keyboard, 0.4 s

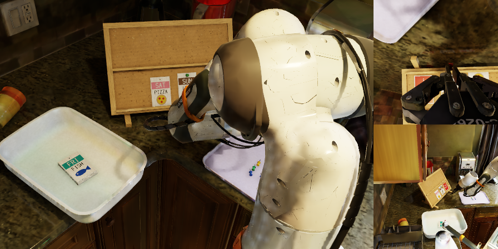R 99 744 859, -7 83 55, -99 1 -14, 8. Camera 837, 5 68 73, 100 -8 0

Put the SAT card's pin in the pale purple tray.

> d87 f22 s48 k16 e10 l1 x8
